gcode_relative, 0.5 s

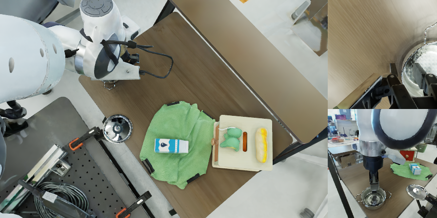R 531 277 25, -1 0 -100, -85 53 1, 31. Camera 454 -92 832, 14 21 -97, 82 -57 0

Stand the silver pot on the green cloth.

G91 G1 X-0.1 Y-0.4 Z13.3 A0.1 B-0.1 C-0.2 S0.3
